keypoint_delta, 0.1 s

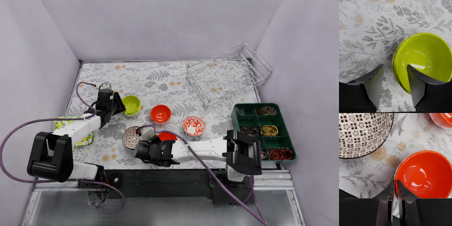R -70 814 264, -27 75 61, 81 -16 56, 5. L -276 810 488, -3 66 75, 94 -23 24, 41. Camera 888, -1 88 48, 100 1 0

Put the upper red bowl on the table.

R503506502505501501497503495 L497499504499496501508495505
